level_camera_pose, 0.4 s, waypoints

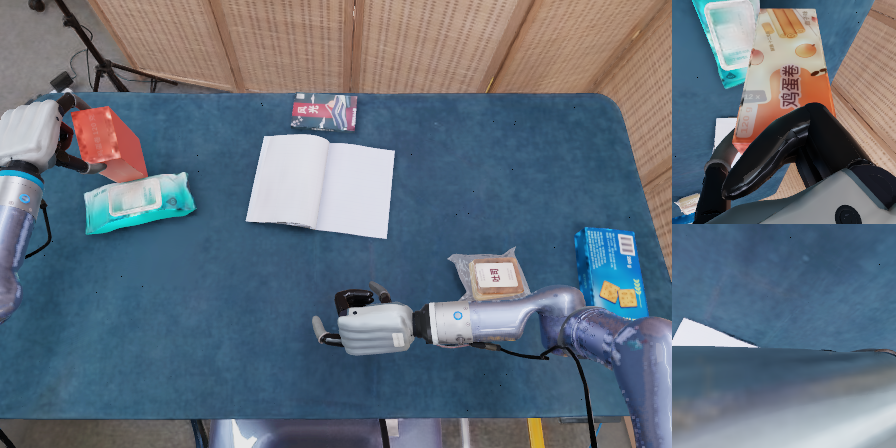R 23 701 144, -26 87 42, -86 -1 -52, 97, tips -34 68 137, -44 152 145, -40 75 88, -58 70 83, -71 71 70. L -392 598 389, 42 80 43, -23 -36 90, 81, tips 5 79 134, 18 150 147, 25 77 92, 37 78 76, 51 81 63. Camera 833, 1 93 38, 100 -1 0
R506675286474587542414499448097t500500500i500500500m500500500r500500500l500500500 L402649347542580543477464590081t500500500i500500500m500500500r500500500l500500500

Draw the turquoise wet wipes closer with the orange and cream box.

R506675286473587542414499448103 L405650335542580543477464590035
